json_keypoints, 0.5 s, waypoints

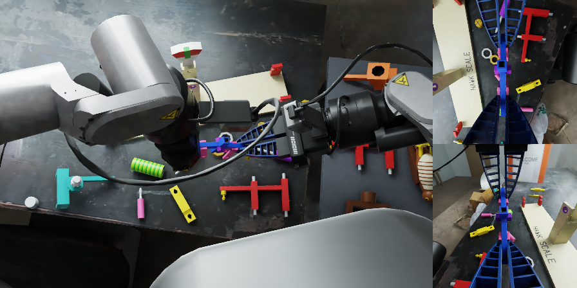R 334 -88 101, 8 95 -30, 100 -9 -3, 8. L 343 -3 147, -4 -17 -98, -100 9 3, 8. Camera 126 7 869, 28 -7 -96, -23 -97 0
{"right": {"points": [324.1, -202.4, 138.0, 319.6, -87.2, 101.9, 347.5, -89.8, 101.1]}, "left": {"points": [347.9, 17.8, 265.2, 328.8, -1.5, 147.5, 356.7, -4.1, 146.7]}}

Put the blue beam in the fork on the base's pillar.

{"right": {"points": [324.3, -202.2, 138.5, 314.2, -86.5, 102.5, 353.3, -90.1, 101.3]}, "left": {"points": [347.5, 18.2, 264.7, 332.4, -1.5, 146.8, 352.3, -3.3, 146.3]}}
